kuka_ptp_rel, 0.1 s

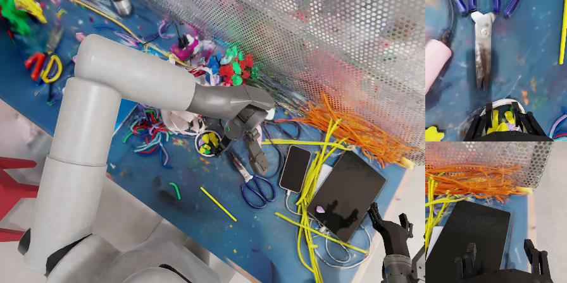R joints -5 16 24 -116 -9 55 47, 471 -332 118, 81 21 -55, 25 -97 -1, 72. L joints -104 23 131 -89 -46 36 -63, 351 140 32, -28 5 -96, -94 19 29, 29. Camera 201 62 846, 19 14 -97, 60 -80 0

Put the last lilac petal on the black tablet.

L: PTP_REL {A1 0.63, A2 -0.16, A3 0.06, A4 0.22, A5 0.03, A6 -0.04, A7 0.49}
L: GRIP(28.2)
